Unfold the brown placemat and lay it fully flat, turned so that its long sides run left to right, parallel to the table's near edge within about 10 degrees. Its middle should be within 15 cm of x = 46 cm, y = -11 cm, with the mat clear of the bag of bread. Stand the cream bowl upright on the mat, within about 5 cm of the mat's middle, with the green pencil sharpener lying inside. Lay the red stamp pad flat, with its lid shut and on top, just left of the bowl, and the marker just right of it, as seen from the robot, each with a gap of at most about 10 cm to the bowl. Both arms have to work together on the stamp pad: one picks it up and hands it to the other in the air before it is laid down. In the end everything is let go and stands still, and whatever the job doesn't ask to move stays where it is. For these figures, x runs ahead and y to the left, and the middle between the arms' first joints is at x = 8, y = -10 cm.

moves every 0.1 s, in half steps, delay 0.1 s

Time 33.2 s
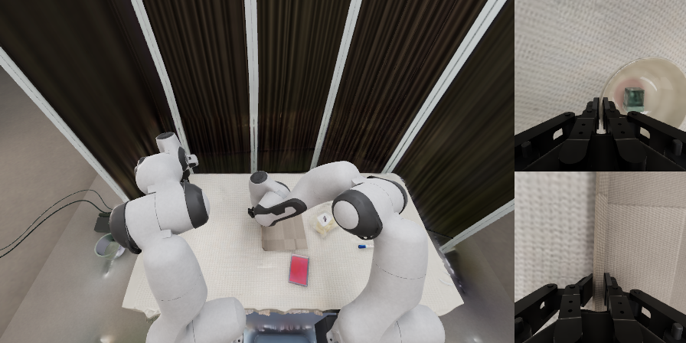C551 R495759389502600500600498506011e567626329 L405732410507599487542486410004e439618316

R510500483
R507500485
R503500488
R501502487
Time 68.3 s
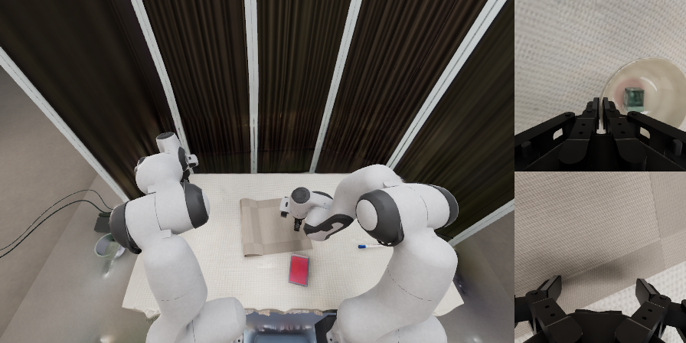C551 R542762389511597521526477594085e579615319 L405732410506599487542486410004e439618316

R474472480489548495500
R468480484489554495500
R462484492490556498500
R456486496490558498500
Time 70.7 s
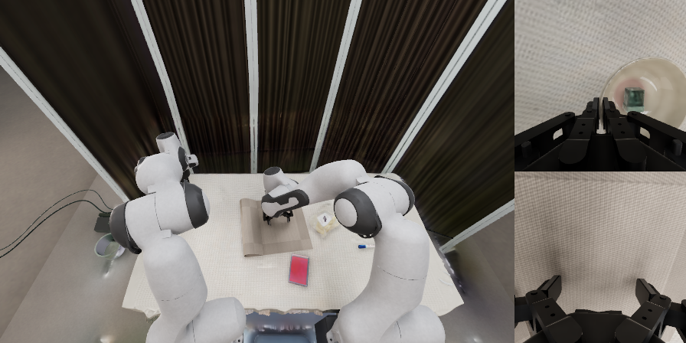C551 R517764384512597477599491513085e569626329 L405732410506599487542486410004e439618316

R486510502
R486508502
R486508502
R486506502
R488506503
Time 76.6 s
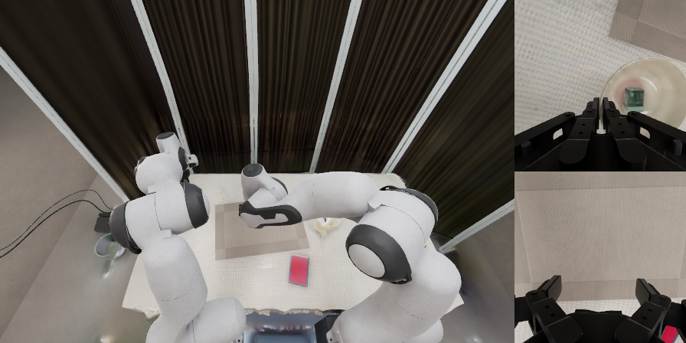C551 R490730373501600499600499507085e564608303 L405732410506599487542486410004e439618316

R511504500
R510502502
R508500501
R504498500
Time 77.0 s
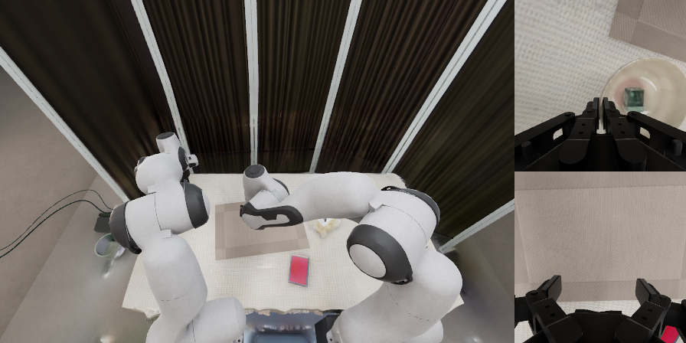C551 R491731373500600500600500507085e564608303 L405732410506599487542486410004e439618316

hold
R499496497
R499496497
hold
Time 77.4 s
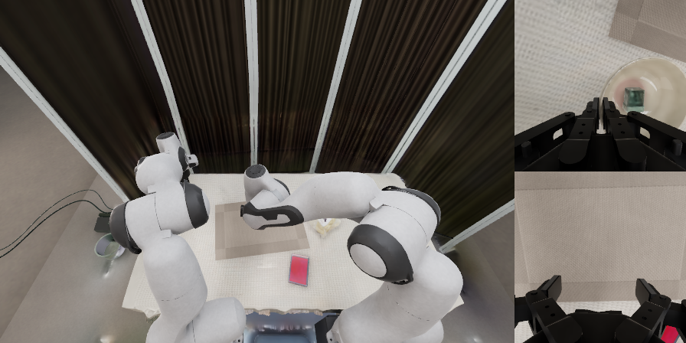C551 R491731373500600500600500507085e564608303 L405732410506599487542486410004e439618316

hold
hold
hold
hold
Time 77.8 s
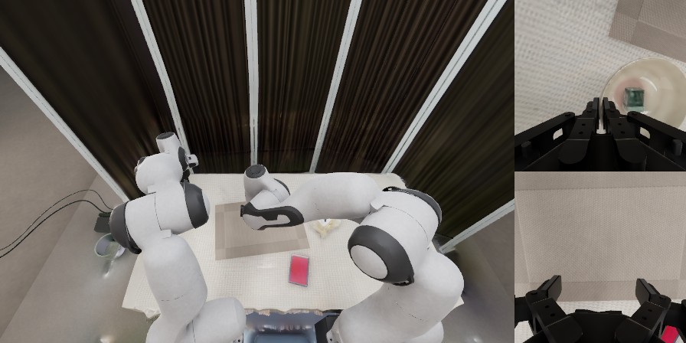C551 R491731373500600500600500507085e564607302 L405732410506599487542486410004e439618316

hold
R519506482499502497500 L530502496
R539512462500506496500 L560506489
R558516447499508493500 L587510482
R553512456501508494500 L577510479
R558510454503508493500 L582506473
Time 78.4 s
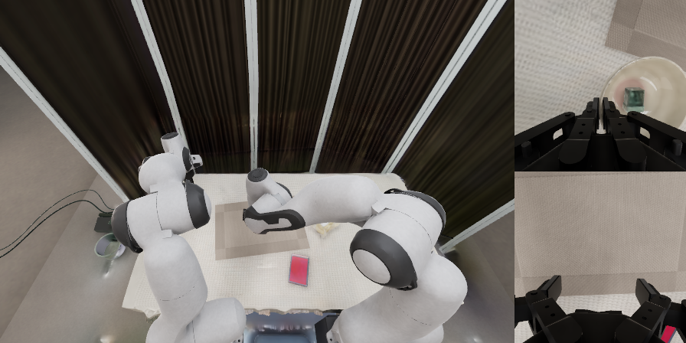C551 R495733368501600498600499506085e565606299 L412734410507599486542484411004e440618316

R561508452505510494500 L582502469
R566512444503512493500 L590500465505498504496
R554508456502510495500 L571498468505498502496
R555508455503512493500 L576498468505498502496
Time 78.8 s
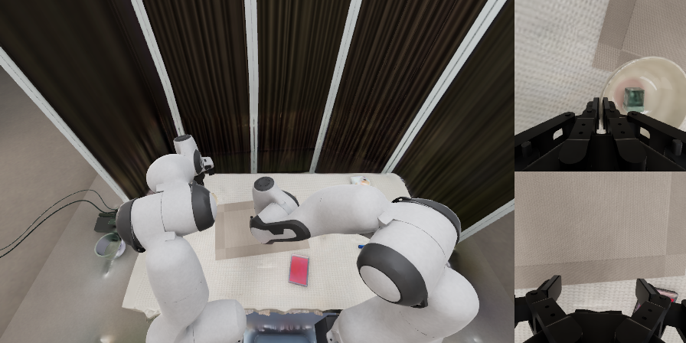C551 R503735361505600498600495502085e566603292 L424736408507599485542483411004e444616315

R555508455505512494500 L578500467505498502496
R560512448505514494500 L588504465505498502496
R547508458504510495500 L571502468
R550510457505510494500 L576502468
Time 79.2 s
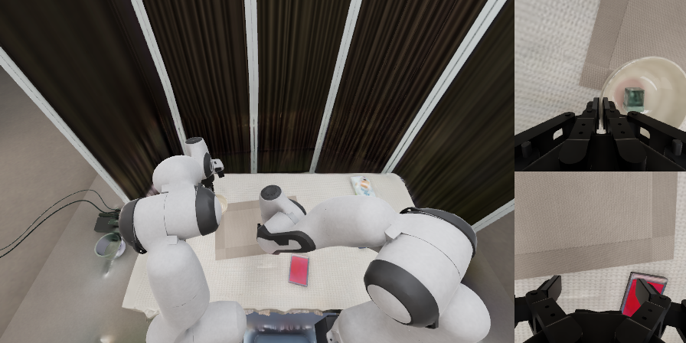C551 R511738353508600497600492498085e566602285 L435737406507599485542484411004e447614313

R549512454503512493500 L577502469
R554518447503512493500 L587504467
R540514459504510495500 L570502470
R538520458504510495500 L575502470
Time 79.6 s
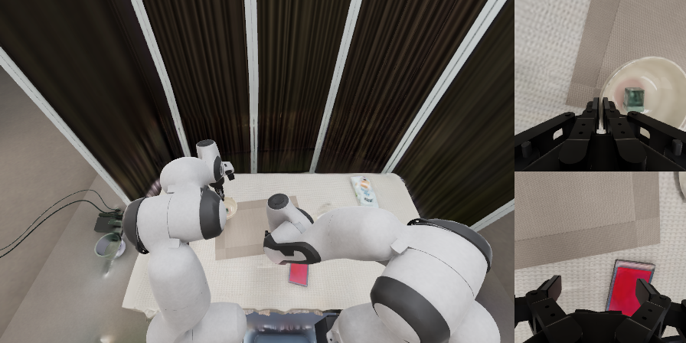C551 R520741346511599496599489493085e567601279 L446738403506599485542484411004e450613312

R537526457505510494500 L577502469
R538534454503512493500 L586502468
R528528462502508495500 L570500470
R526536466503508493500 L575502470
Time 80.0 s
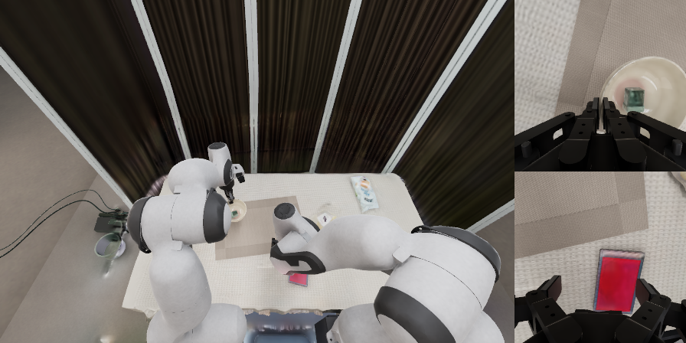C551 R527745340514599496598486489085e567600276 L458740401506599485542484411004e453612311

R527544468505508494500 L577502469
R530556467506508492500 L586504468
R522548475503506493500 L568502471
R507536484 L570510470
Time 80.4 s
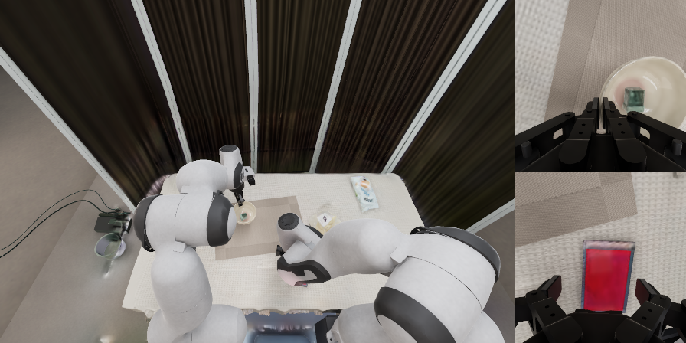C551 R533751334517598497597483484085e567600276 L469741398506599485542484411004e456612310

R492524494 L570518470
R483516503 L579526470
R482512507 L560522474
R482512507 L548532480
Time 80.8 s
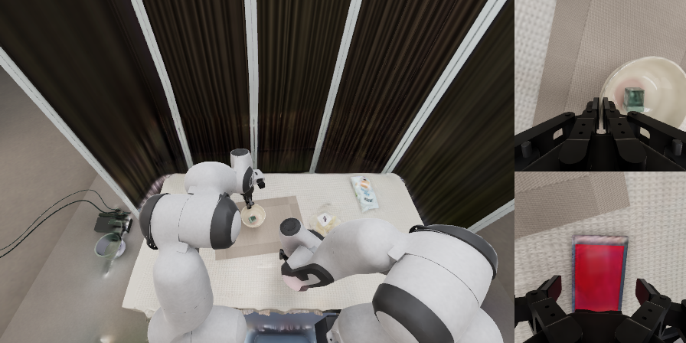C551 R535753332518598497597481482085e567600277 L480743396505599485542485411004e459612310

R482512505 L533542484
R482512505 L517550490
R483510503 L510554491
R488508503 L507548494
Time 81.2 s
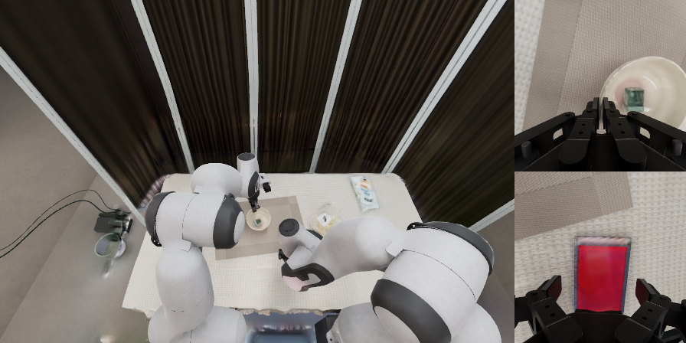C551 R534754333518598498597481483085e567601279 L485748394505599486542485410004e461613311

R495504502 L504538495
L504524495504498500530
R503496499 L503512497504498500530
R504496500 L503504497504498500530
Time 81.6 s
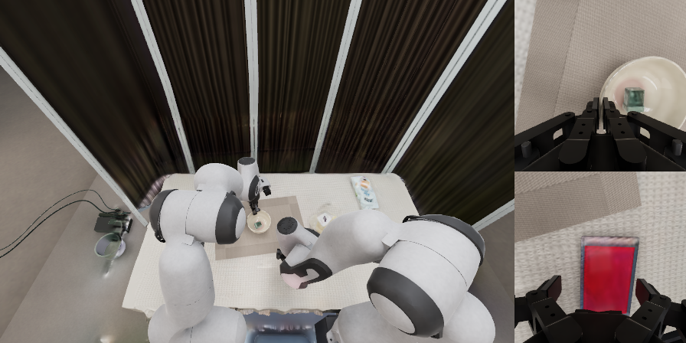C551 R532755333518598496597482483085e567601283 L485753394506599485542484411010e461615314

R504494500 L503500497504498500519
R504494500 L503500497504500500507
R504494500 L503498497
R504494500 L502494495
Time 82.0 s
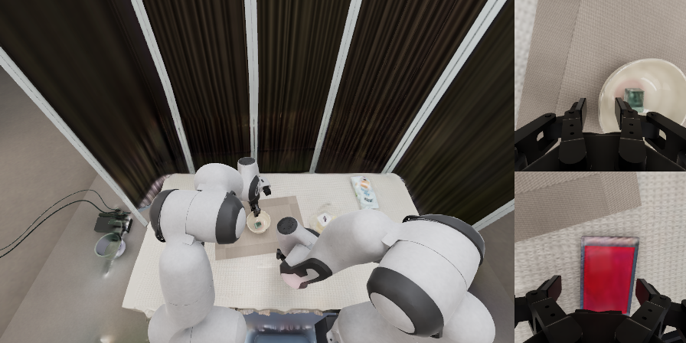C551 R532755333518598496597482483085e567601283 L486753394506599486542485411034e461615314

R504494500 L501492492
R504494500 L496462494
R504494500 L494432495503500497500
R504494500 L491410496
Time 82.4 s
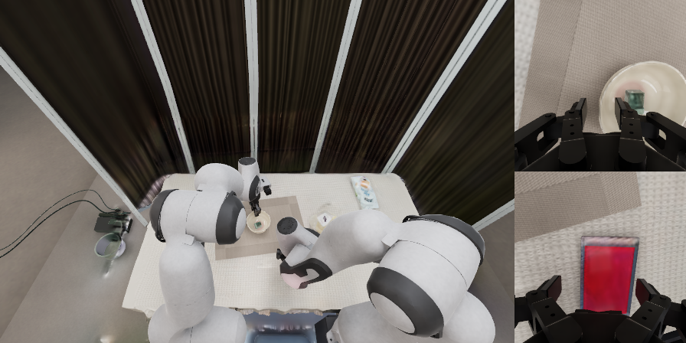C551 R532755333518598496597482483085e567601282 L486752395506599487542486410034e461614313

R505496498 L475398502508512486500
R505498498 L457400507513522475500
R504500495 L450414495518532469540
R502500496 L447432476520534465540
